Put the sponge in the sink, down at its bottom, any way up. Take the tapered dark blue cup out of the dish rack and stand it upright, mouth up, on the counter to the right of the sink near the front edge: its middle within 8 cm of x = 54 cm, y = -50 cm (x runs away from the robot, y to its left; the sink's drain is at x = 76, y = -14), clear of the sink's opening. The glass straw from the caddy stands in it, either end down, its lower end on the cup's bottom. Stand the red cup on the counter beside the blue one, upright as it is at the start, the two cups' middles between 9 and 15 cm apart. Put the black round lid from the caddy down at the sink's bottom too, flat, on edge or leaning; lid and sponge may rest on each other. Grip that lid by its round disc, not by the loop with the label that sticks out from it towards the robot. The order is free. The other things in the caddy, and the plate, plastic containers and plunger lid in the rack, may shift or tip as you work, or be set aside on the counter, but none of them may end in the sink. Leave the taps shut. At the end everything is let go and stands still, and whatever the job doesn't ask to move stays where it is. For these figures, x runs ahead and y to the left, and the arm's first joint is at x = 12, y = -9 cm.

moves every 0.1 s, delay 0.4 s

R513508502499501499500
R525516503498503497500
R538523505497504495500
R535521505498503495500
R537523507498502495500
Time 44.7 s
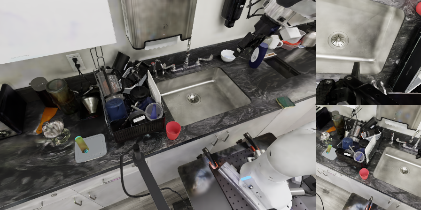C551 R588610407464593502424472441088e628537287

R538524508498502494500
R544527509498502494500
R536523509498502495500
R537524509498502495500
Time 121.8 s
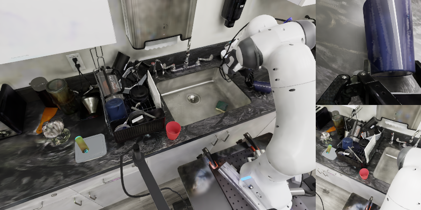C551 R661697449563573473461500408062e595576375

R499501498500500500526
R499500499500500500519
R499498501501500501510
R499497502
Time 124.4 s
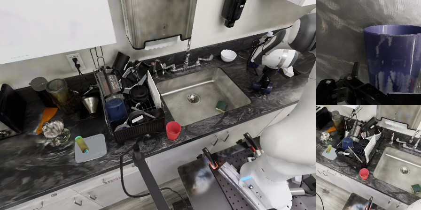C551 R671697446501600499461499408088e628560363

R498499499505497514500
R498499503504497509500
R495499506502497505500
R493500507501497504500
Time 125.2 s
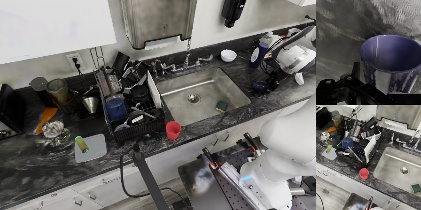C551 R673697444479597509462500408088e640560358

R501503502
R501504502
R500504501
R500503501
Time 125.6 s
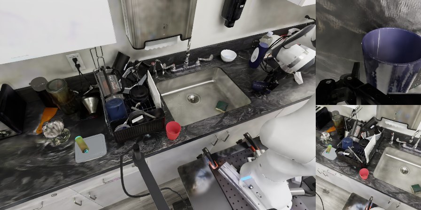C551 R672696445476597509464500407088e640560358

hold
hold
hold
hold
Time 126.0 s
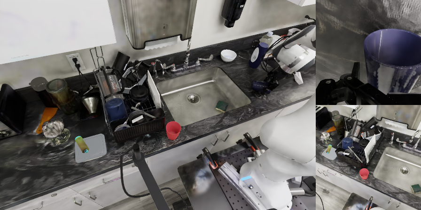C551 R672697445475596509464500407088e641560358

R500499499500500500460
R500499499500500500460
R500499499500500500460
R500499499500500500460
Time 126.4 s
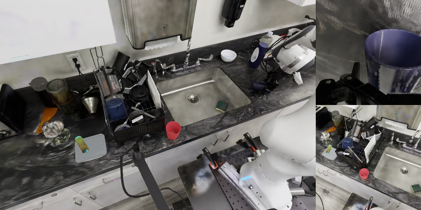C551 R672697446475596509464500407088e641561359

R500499499500500500460
R500499499500500500460
R500499499500500500460
hold
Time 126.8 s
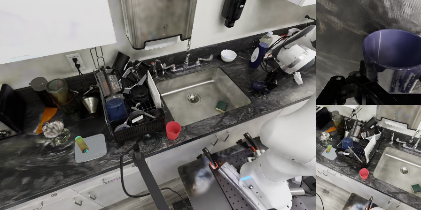C551 R672697446475596509464500407072e641561359

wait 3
R500490499497500492490
R500481499494500484490
R501477498491500477490
R499475499490501473490
R499477498491501471490
R501480497491501470490
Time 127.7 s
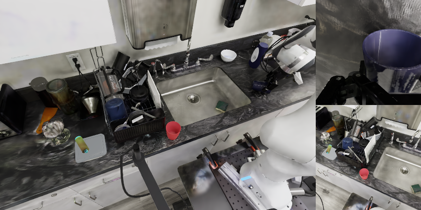C551 R673696445481598506465499406072e637560359

R503483496492501470490
R505485496492502470490
R505486496492502471490
R505486497492501471490
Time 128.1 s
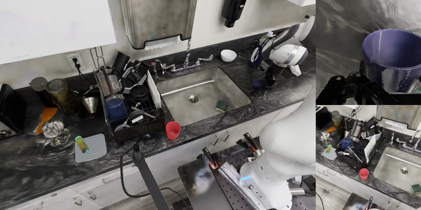C551 R672691446503600496466497406072e629558360

R506488498492501471490
R507489500491501470490
R508490502491501469490
R509490506492500469490
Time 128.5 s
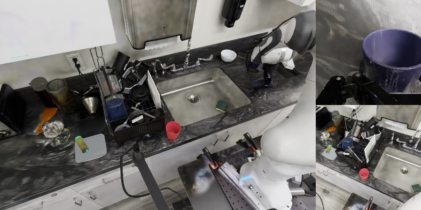C551 R672688444532594486465497406072e617558363

R510490509492500468490
R510490511492499468490
R511490512492499467490
R510491513492499467490
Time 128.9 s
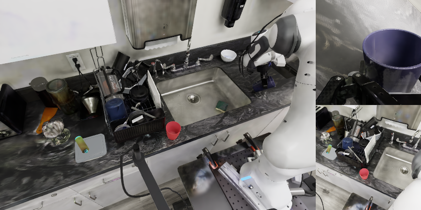C551 R671687441551583477464496407072e608561365

R510492514493498466490
R510493514493498466490
R510496514495497472490
R509499515497497477490
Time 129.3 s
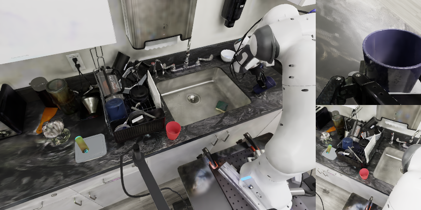C551 R671687440569565469463495407072e599569371

R509502515498497482490
R509503513500498486490
R509502512501498489490
R508502512502497492490
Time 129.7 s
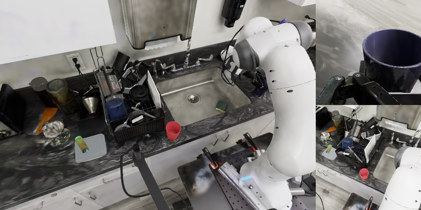C551 R672687440582544465463495407072e591579375

R506502511503497493490
R505502510503497494490
R504502510503497495490
R504502509502497496490
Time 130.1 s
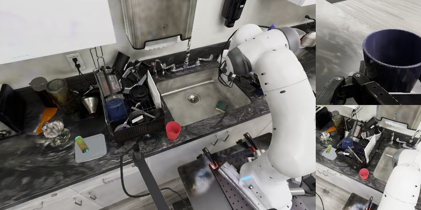C551 R673687441585537463462496408072e589585377

R502501508502498497490
R501501506
R500501505
R500501504
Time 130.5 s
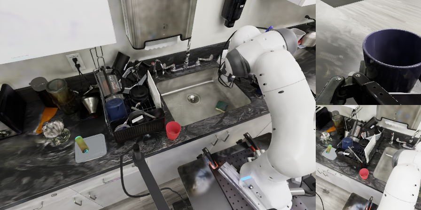C551 R674687442587534465463498407072e588586378

R499501503
R499501502
hold
hold
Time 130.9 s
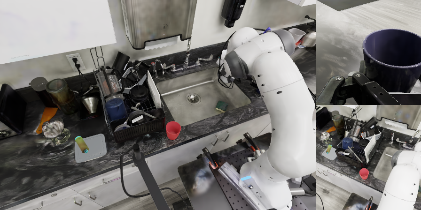C551 R674687443588533466464500407072e588587378

hold
R499501501500499501516
R499501501500499501516
R499501500500499501516
R500499498500500500510
R500497496
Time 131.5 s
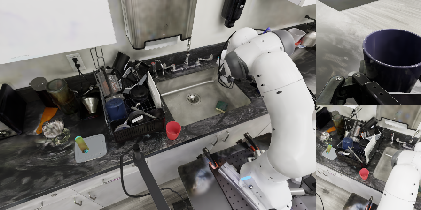C551 R674687443588533466464500407072e588588378

R500496496
R500496496
R500496496
R500496496
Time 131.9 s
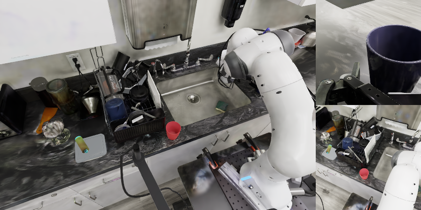C551 R674688444588534468465500406088e588588378

R500496496
R500496496
R484480502
R467464509500500501500
R453448510500497506500
R444438509500494511500
R444435501500492516500
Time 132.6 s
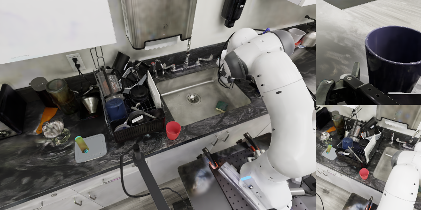C551 R673686444588533467464500407088e587585377

R446435491499491519500
R446440482499490521500
R443446476499489521500
R445459473498490518500
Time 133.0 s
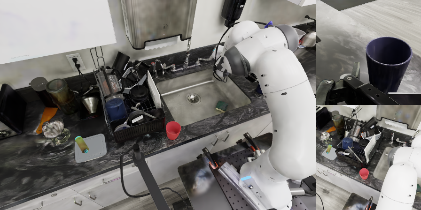C551 R659672449588538471468501405088e585576371

R447470472498491515500
R452479474498492512500
R465488480498494509500
R466490481498495508500
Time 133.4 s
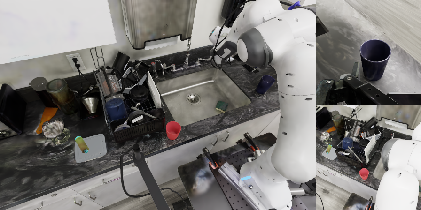C551 R642653445581554480477498403088e587557356

R464491480498495507500
R459490478498495508500
R464492481498496507500
R462493480499497507500
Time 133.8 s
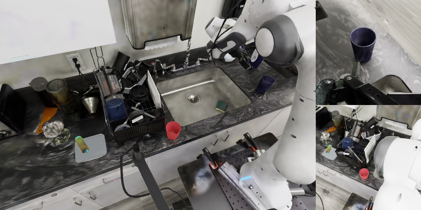C551 R630648440578561484483496402088e590548346

R460494478499498508500
R455495476500498509500
R461496479500499508500
R460495478500499508500
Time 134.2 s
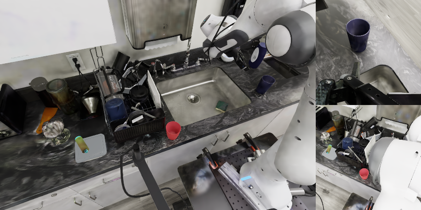C551 R621645436577563487487495401088e591545341

R459495477499499508500
R455495476499498509500
R462496479499499507500
R460496478499499508500
